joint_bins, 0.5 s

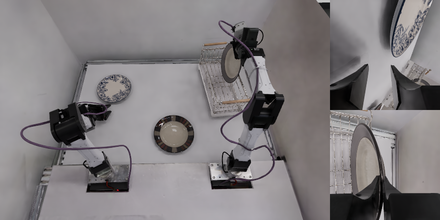R joints -4 112 111 -30 9 -22, 555 -381 298, 82 -21 -53, 2 -92 40, 6. L joints 25 104 30 34 31 -68, 369 357 40, 80 -18 -58, 58 -7 82, 36. Camera -164 30 976, 48 -1 -87, -2 -100 0

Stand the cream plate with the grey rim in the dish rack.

125 127 126 130 126 127 0 114 155 155 133 116 119 107
